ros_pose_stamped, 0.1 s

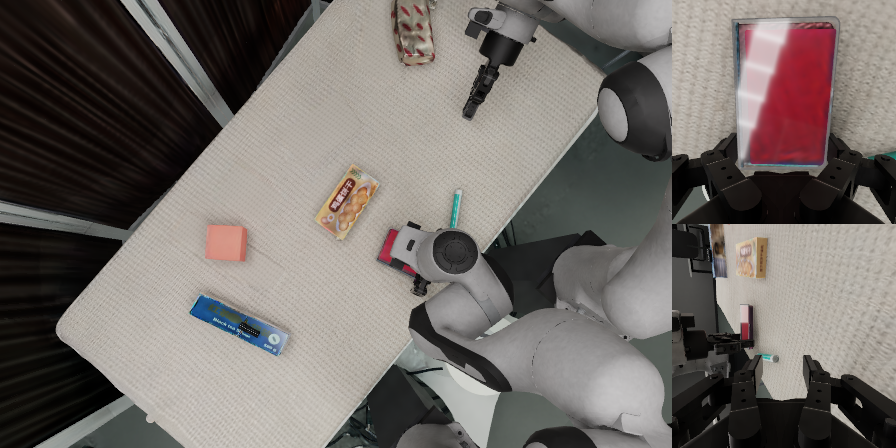R 422 -337 81, -26 81 -52, 16 -49 -85, 40. L 268 -44 15, -4 0 -100, 31 -95 -2, 79. Camera 385 109 1190, 7 -7 -99, -74 -68 0
right_pose: {position: {x: 0.4220, y: -0.3371, z: 0.0805}, orientation: {x: -0.861, y: -0.135, z: 0.076, w: 0.484}}
right_gripper: {position: 0.0402}
left_pose: {position: {x: 0.2681, y: -0.0436, z: 0.0152}, orientation: {x: -0.987, y: -0.159, z: 0.019, w: 0.005}}
left_gripper: {position: 0.0795}

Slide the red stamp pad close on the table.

right_pose: {position: {x: 0.4218, y: -0.3373, z: 0.0804}, orientation: {x: -0.861, y: -0.136, z: 0.076, w: 0.484}}
right_gripper: {position: 0.0400}
left_pose: {position: {x: 0.2847, y: -0.0504, z: 0.0107}, orientation: {x: -0.988, y: -0.155, z: 0.001, w: -0.002}}
left_gripper: {position: 0.0850}
